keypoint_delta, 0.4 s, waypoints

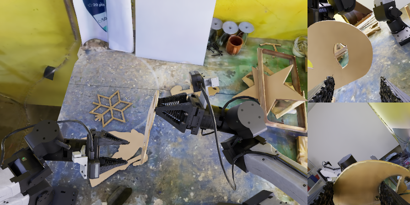R 15 519 269, -98 -17 14, -1 67 74, 51. L -78 628 194, 99 12 -1, -8 61 -79, 51. Camera 834, 0 88 48, 100 0 0

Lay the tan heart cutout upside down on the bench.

R500501501499527530500473471 L500494500500498493500489498
